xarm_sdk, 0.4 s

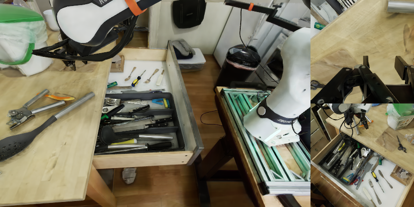R 754 -110 118, 26 -20 -95, 54 84 -3, 43. Camera 499 358 457, -6 -66 -75, -100 0 7
arm.set_servo_cartesian([753.8, -110.2, 118.1, -178.4, 18.9, 147.8])
arm.set_gripper_position(438)

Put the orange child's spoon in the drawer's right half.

arm.set_servo_cartesian([820.7, -62.1, 102.1, -179.0, 17.9, 160.1])
arm.set_gripper_position(437)
